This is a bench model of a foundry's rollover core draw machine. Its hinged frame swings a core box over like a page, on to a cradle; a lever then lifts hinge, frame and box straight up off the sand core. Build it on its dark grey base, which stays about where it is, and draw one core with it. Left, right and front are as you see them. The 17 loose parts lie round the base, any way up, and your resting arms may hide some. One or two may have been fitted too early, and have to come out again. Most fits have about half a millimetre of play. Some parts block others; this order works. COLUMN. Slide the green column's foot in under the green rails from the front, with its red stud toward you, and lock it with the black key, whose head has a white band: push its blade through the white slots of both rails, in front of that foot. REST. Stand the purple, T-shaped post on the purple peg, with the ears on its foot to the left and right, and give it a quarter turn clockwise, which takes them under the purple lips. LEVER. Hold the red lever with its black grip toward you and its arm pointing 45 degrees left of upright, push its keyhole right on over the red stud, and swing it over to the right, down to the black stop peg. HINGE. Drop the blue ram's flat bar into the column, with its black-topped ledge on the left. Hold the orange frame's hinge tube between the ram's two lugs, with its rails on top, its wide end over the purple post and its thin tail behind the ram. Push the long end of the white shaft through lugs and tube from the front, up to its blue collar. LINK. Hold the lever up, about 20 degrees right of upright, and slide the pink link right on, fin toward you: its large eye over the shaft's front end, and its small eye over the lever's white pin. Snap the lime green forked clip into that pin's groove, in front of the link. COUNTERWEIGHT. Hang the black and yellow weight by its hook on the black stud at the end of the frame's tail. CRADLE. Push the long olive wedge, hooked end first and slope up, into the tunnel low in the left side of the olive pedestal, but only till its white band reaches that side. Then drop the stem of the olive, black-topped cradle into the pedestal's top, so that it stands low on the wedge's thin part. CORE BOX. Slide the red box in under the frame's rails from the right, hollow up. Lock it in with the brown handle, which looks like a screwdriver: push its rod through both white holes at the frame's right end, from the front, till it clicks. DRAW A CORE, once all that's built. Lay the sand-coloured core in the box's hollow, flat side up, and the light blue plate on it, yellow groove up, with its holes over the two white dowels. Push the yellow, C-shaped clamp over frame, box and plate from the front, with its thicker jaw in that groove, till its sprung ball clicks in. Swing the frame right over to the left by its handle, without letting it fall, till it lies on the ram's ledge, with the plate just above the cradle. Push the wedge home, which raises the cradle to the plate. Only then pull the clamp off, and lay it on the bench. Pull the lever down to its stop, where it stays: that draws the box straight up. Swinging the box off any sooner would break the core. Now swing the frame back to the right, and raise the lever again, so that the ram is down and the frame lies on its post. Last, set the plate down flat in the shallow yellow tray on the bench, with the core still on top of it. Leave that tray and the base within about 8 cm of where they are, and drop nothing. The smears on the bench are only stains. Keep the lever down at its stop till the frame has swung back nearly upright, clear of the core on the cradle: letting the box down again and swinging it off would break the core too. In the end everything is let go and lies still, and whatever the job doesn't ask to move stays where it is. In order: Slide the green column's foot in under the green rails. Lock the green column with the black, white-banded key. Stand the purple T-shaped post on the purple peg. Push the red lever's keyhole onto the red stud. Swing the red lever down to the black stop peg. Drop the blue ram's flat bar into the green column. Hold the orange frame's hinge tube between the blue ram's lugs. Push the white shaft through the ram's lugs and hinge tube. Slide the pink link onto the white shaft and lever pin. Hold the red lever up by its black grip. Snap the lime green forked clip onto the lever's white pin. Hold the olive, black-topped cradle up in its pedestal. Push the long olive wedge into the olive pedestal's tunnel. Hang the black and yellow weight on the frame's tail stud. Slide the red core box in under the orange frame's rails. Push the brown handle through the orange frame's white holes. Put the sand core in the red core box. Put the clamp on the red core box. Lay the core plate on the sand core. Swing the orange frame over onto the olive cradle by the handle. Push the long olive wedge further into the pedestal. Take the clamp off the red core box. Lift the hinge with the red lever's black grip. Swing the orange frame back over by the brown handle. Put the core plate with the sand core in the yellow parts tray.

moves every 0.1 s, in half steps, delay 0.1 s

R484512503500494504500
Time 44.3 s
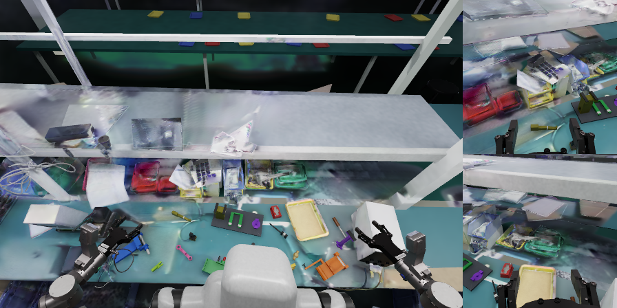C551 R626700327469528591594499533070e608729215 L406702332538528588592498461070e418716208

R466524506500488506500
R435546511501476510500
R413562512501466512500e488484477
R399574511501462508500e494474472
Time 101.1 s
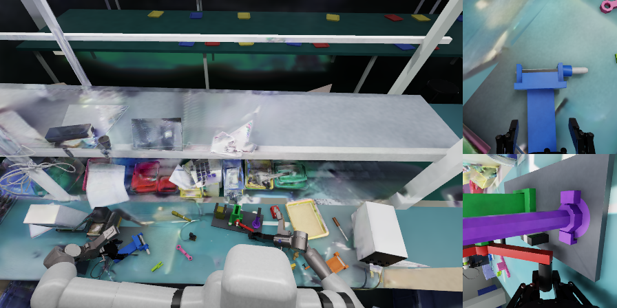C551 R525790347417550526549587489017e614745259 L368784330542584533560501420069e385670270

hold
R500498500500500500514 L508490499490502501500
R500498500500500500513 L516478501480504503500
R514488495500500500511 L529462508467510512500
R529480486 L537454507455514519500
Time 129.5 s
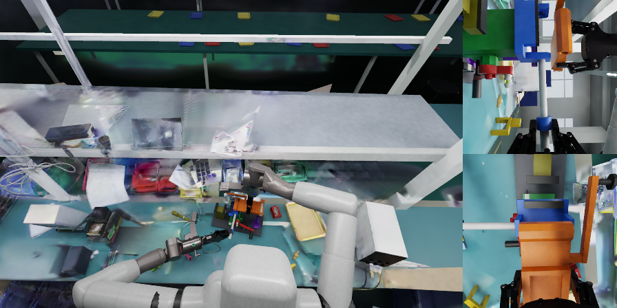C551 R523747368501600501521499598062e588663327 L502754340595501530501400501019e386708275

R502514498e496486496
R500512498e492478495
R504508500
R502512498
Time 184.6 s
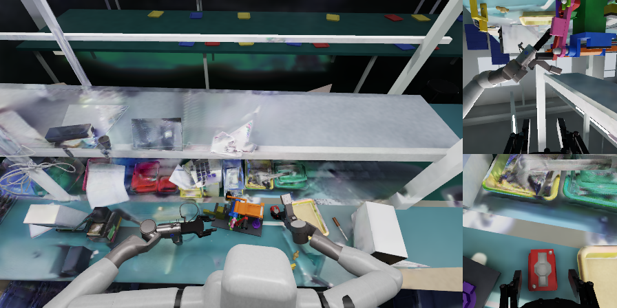C551 R566783380486571569598500520064e634715285 L483730339596520520479500598037e383690261

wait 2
R495508510
R493520519
R496528528
R494534532
R494532530
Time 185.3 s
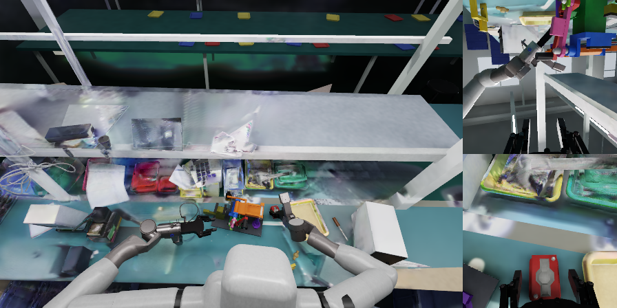C551 R565788385486571569598500520064e632717288 L483730339596520520479500598037e383690261

R496526524
R499514514500500502460
R500506506500500502460
R502502502500500500460
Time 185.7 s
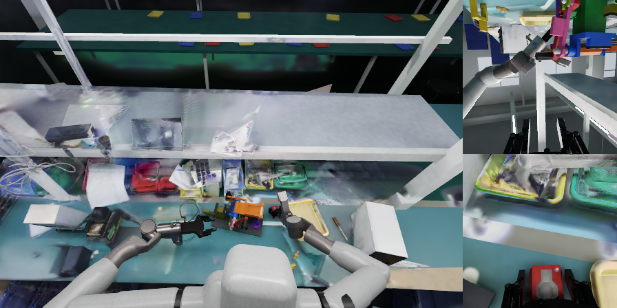C551 R564791388485571569598501520040e629719290 L483730339596520520479500598037e383690261

R502502500500500498461
R502502500500500498461
R502502500500500500461
hold
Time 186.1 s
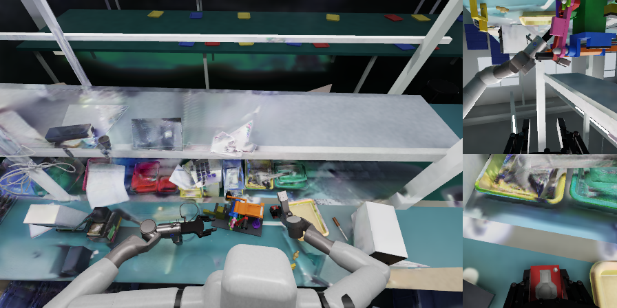C551 R564791388485571569598501521040e629719290 L483730339596520520479500598037e383690261

hold
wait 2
R502478500
R502458500
R489418493502482500490
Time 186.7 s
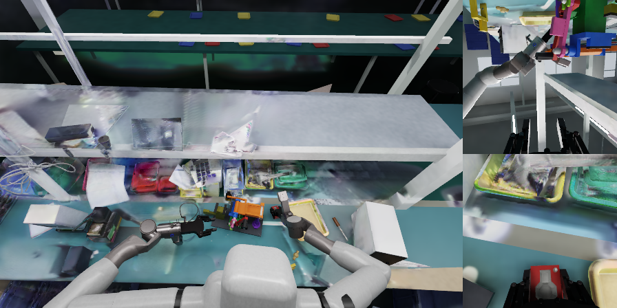C551 R564789387485572568598501520040e631717289 L483730339596520520479500598037e383690261

R479392483504466500490
R476380476504452500490
R469380464504440500490
R471388462506438500490
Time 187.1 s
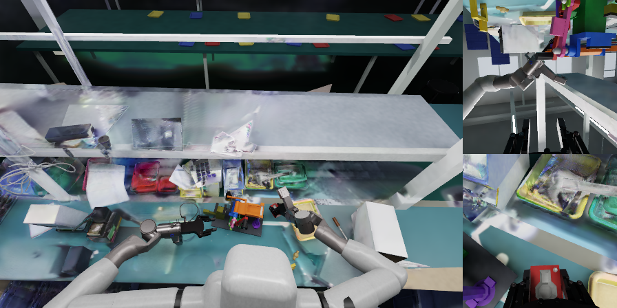C551 R558769380462572558585501553040e637707285 L483730339596520520479500598037e383690261

R469396460506440500490
R469412458504440500490
R467422458504438500490e502488504
R473444464504442500490e495500516
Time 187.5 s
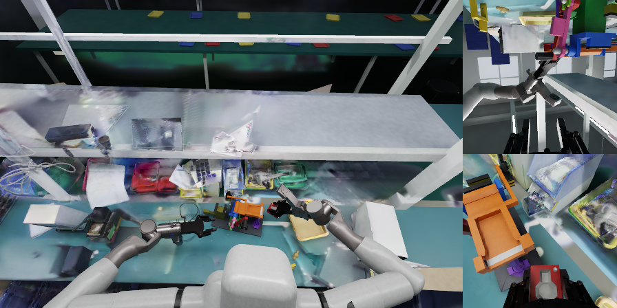C551 R551752369440572535551500586040e639700283 L483730339596520520479500598037e383690261

R470456468502444502490
R476476478502458500490
R483484489504472500490
R489494493500486500490
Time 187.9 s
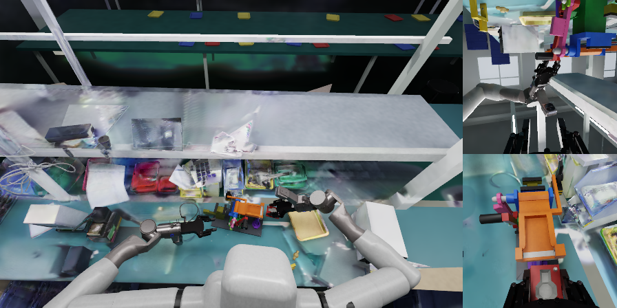C551 R546747363432571516522499598040e638700286 L483730339596520520479500598037e383690261

R494496500
R496496502
R498496500
hold
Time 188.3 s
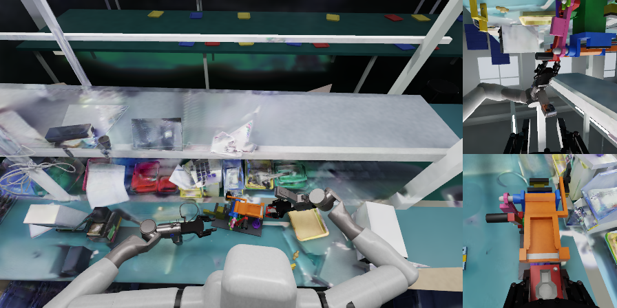C551 R546747363432571514520500598040e637700288 L483730339596520520479500598037e383690261

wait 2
R490500501
R484500501
R480500501
R482500501
R482500501
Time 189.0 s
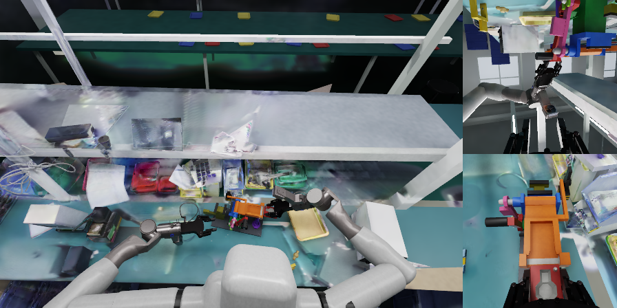C551 R543747364432572515521500598040e637700289 L483730339596520520479500598037e383690261

R484500501
R484500501
R484500501
R484500501
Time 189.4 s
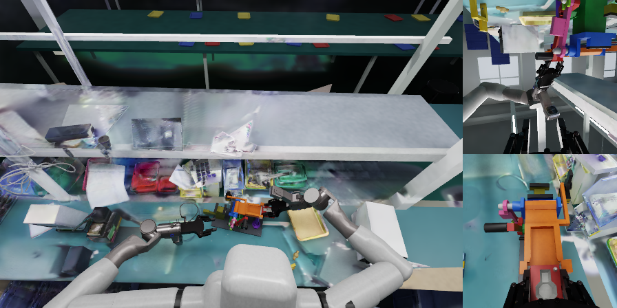C551 R540747364432572515520499598040e636701291 L483730339596520520479500598037e383690261

R484500501
R484500503
R484500503
R488500501
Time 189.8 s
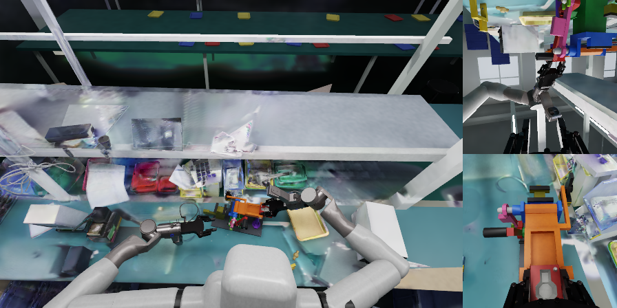C551 R537747365432572515520499598040e635702293 L483730339596520520479500598037e383690261

R494500500
hold
hold
R484500501
R468498504
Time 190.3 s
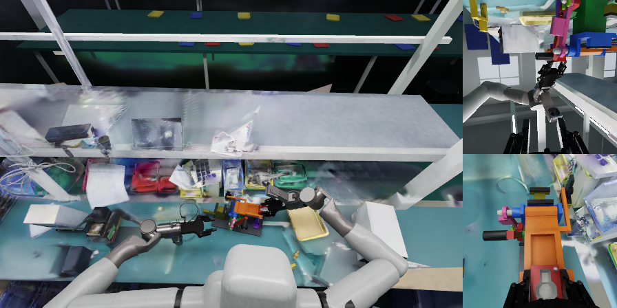C551 R536747365432572515521499598040e633703295 L483730339596520520479500598037e383690261

R456498507
R453498509
R452498507
R456498507
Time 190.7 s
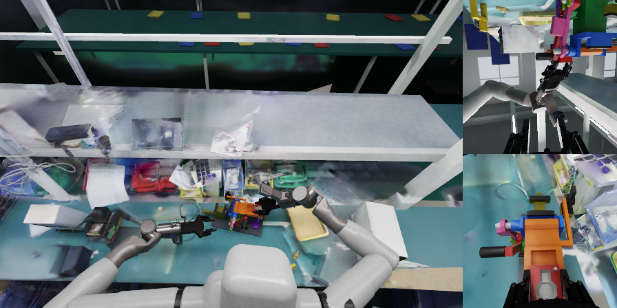C551 R527747367432572515521499598040e630704300 L483730339596520520479500598037e383690261

R466498504
R476498504
R488500501
R494500500
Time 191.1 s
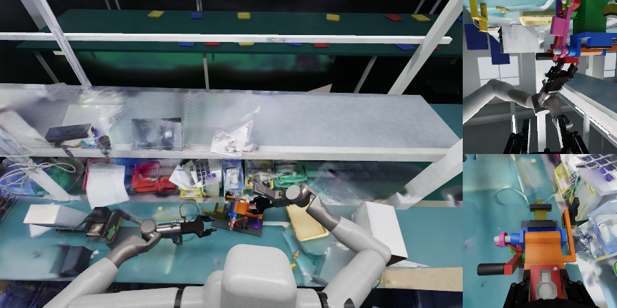C551 R523747368432572515521500598040e627706303 L483730339596520520479500598037e383690261

R500500500
R504500500
hold
hold
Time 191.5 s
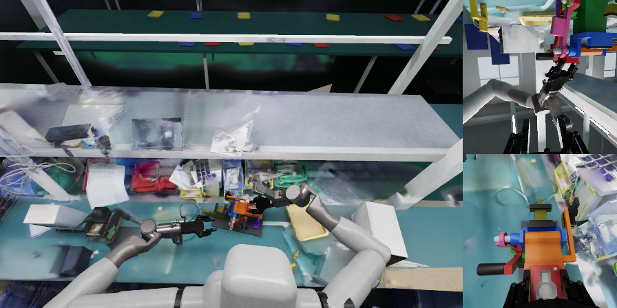C551 R523747368432572514520500598040e627706303 L483730339596520520479500598037e383690261

hold
hold
R500500500500500502514
R500500500500500502510
R500500500500500500509
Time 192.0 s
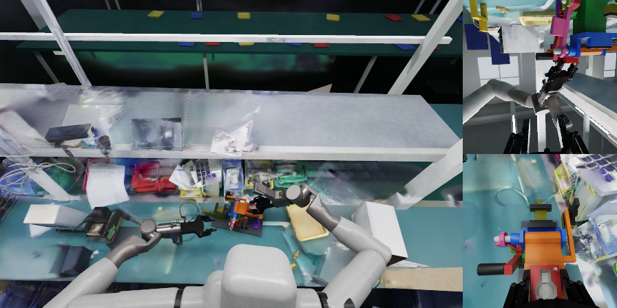C551 R523747368431571514520500598048e627706303 L483730339596520520479500598037e383690261

hold
hold
hold
R514486499
R528472496
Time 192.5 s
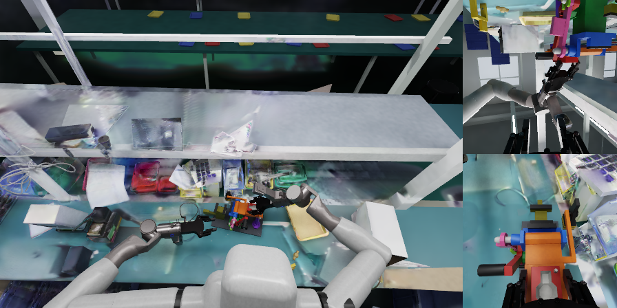C551 R524747367431571514520500598049e628705302 L483730339596520520479500598037e383690261

R554466496492510495500
R572470493485516489500
R592486500477528480500
R606504503470538474500
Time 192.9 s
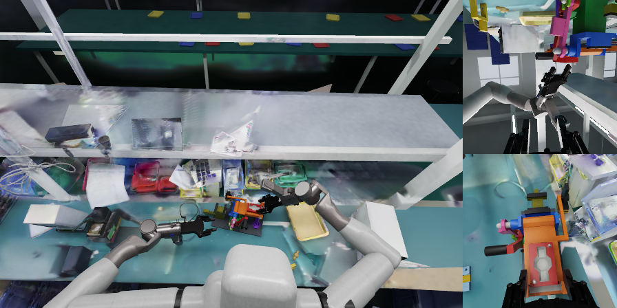C551 R538742366440579513532509594049e632700299 L483730339596520520479500598037e383690261

R617516504470540474500
R625524503472540472500
R631530505476540474500
R627530505480536475500
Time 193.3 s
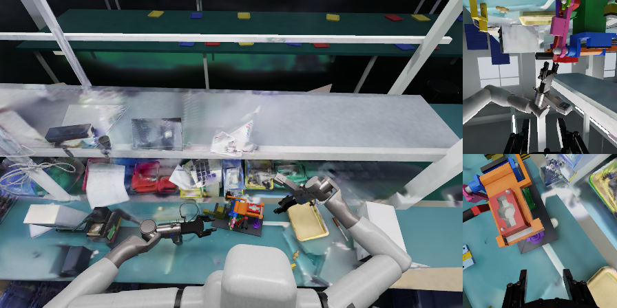C551 R562748366459591510559519578049e635692295 L483730339596520520479500598037e383690261

R637534507484536475496
R635534509488534475500
R631538505488530479500
R629540503489528481500
